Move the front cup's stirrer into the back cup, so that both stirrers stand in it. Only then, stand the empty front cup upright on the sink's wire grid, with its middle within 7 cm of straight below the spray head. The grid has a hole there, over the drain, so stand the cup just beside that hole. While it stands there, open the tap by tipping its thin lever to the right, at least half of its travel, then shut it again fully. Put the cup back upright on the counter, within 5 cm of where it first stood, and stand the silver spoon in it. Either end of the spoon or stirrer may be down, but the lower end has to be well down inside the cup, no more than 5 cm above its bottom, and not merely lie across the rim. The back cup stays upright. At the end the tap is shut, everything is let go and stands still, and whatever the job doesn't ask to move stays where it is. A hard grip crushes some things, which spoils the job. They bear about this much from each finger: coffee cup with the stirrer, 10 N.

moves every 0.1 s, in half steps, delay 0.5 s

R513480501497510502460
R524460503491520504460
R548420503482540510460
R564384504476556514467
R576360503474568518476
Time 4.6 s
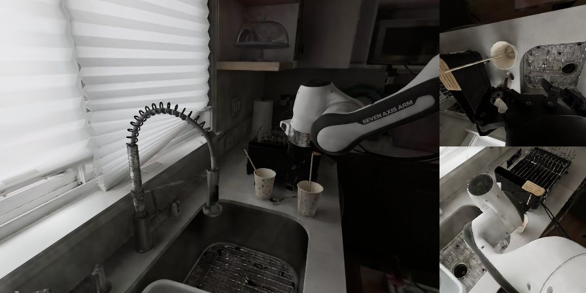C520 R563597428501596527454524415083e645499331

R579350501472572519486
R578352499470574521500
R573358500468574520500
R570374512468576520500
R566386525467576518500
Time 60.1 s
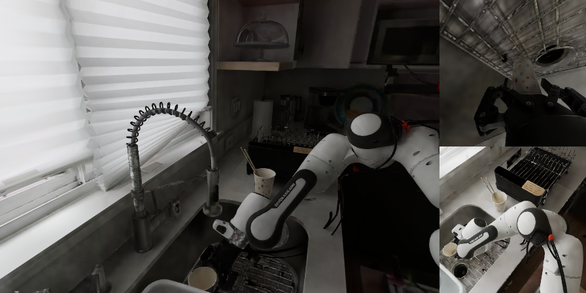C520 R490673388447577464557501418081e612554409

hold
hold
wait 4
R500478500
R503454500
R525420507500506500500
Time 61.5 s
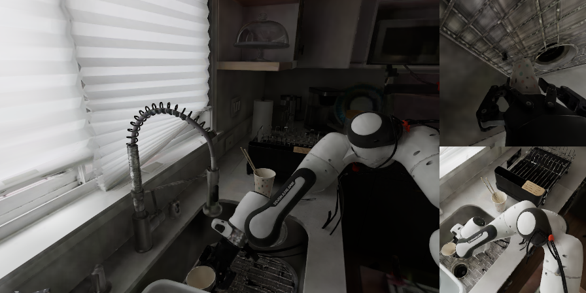C520 R489670387447576463556500417073e613552409

R680388523499524491500
R675390520500524493500
R669392521500524493500
R665394524500524493500
R661402534501526494500
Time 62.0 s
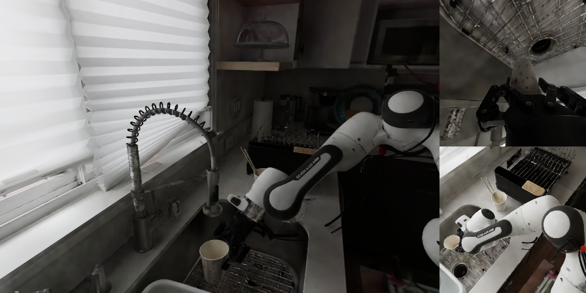C520 R502648394442575467548498412073e633538404

R657406544500530497500
R655416558503532500500
R649420567502532503500
R643434583503534508500
R638446594506534508500
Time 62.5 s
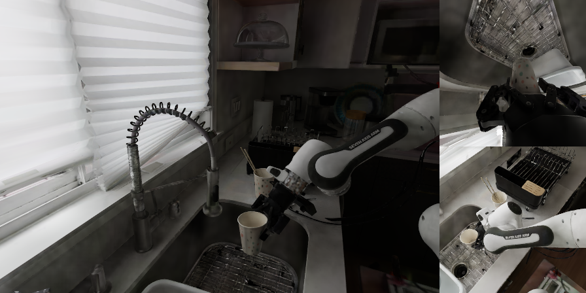C520 R535624402441577476532495405073e668523382

R629468605509534509500
R623482614511532509500
R601494603512526506500
R579504589513520505500
R546502558512510504500
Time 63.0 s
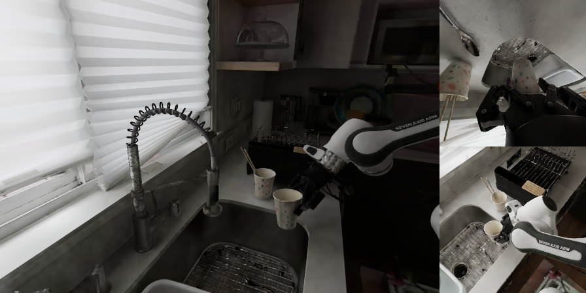C520 R561614416440579488512494401073e687521358

R521498534512504504500
R508496519511500502500
R505494514511498502500
R505494514511498502500
R505494514511498502500
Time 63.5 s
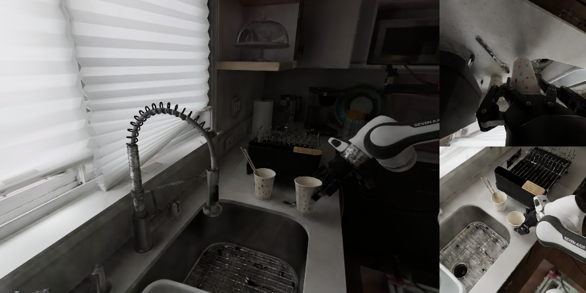C520 R582613434437578502491495400073e693524348

R505496511509498503500
R503496505507498503500
R501496502
R499496498
R498498497
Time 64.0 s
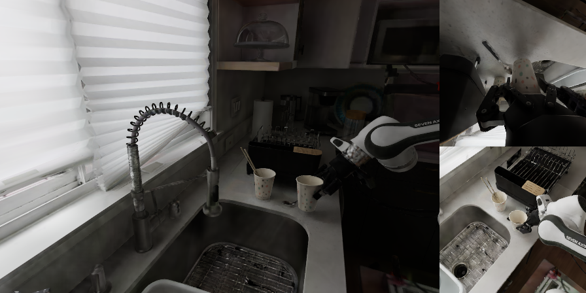C520 R583613437437578504490497401073e694525348

R499500496
R499500496
R499502496
hold
hold
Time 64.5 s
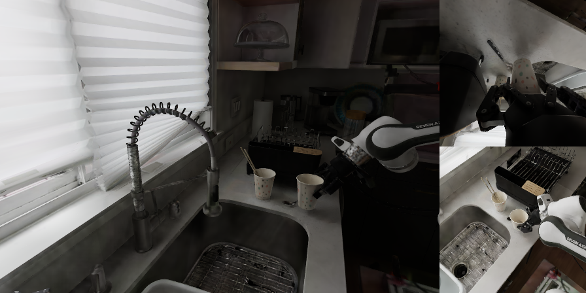C520 R584612438436577506491500400073e694525348

hold
hold
hold
hold
hold
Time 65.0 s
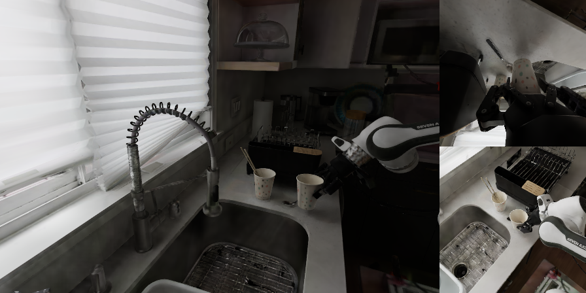C520 R583612438436577506491500400073e695526348

R500518500
R500536500
R501550502
R500556503
R498542504
R496528505
R497516507
R500512507
R500510507
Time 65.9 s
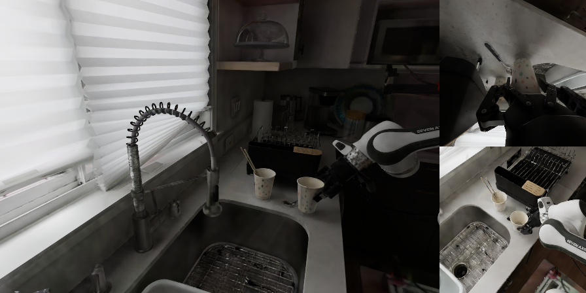C520 R584617437435576506490500400073e695527348

R500510507
R500510507
R500508507
R502506506
R503504505
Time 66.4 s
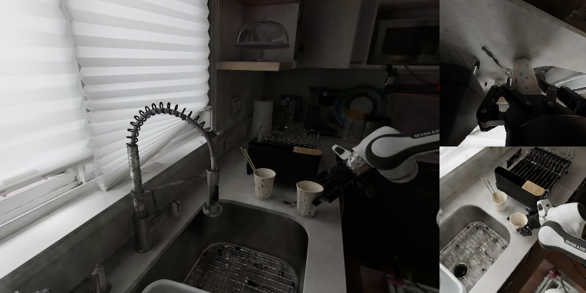C520 R584619437434575506491500400073e695527350

R502500503
hold
R500496500
R499496498
R498496497
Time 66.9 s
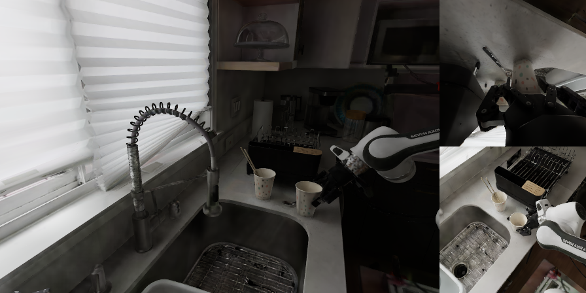C520 R584621438436577506491500400073e694526352

R498496497
R498496497
R498496497
R498496497
R498496497
R498496497
R498496497
R498496497
R498496497
R498496497
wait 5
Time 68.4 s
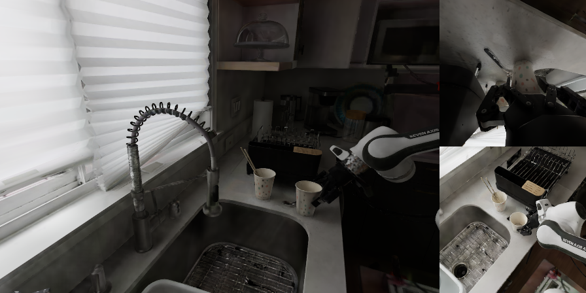C520 R584621438436577506491501400073e693525352

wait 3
R503502500500500500511
R503502500500500500511
R503502500500500500508
hold
hold
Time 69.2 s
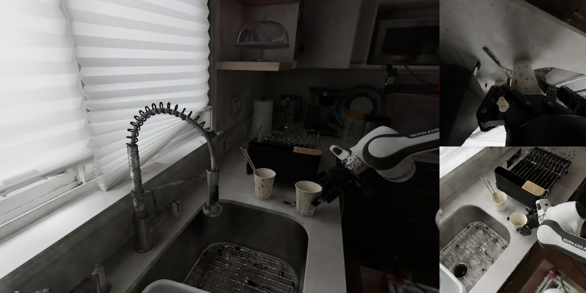C520 R583620438436577506491500400073e694526352

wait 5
R513490498
R525478497
R539464497
R545454498
R548450498
R548450498
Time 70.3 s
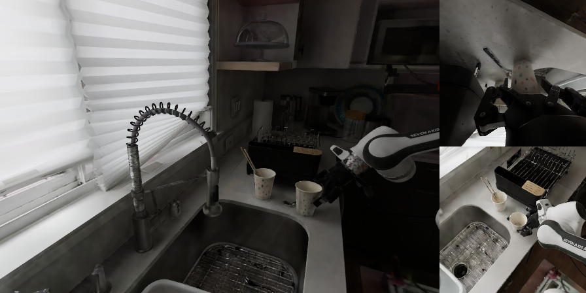C520 R584620438436577506491500400083e694526351

R555468513501496512500
R564488529499494520500
R575512552499488530500
R582532572497486538500
R565544593499482540500
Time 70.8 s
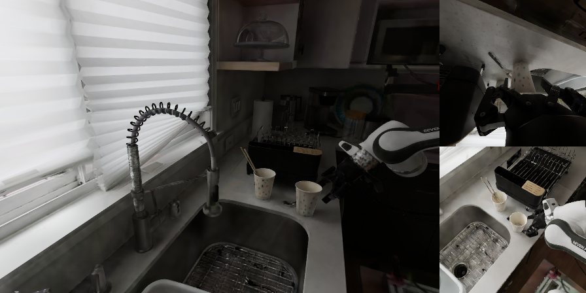C520 R593614437437577506491500400083e698528343

R542552610499482540500
R501546607499484530500
R472540600499488520500
R466524570500492510500
R478512545500494503500
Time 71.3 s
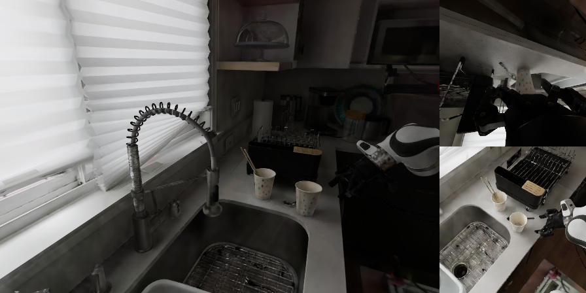C520 R607616443428570503496500400083e704537340

R496506525
R508504514
R510506510
R509506509
R506506508
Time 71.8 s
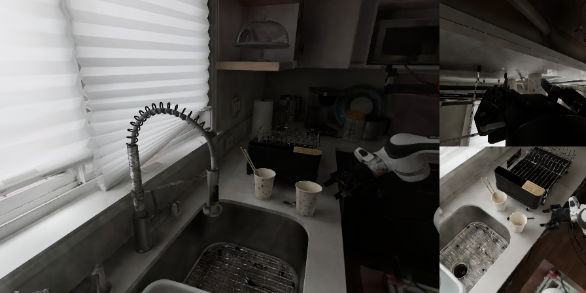C520 R608624458418557497504500400083e709553355

R502506506
R501506504
R498506504
R498504501
hold
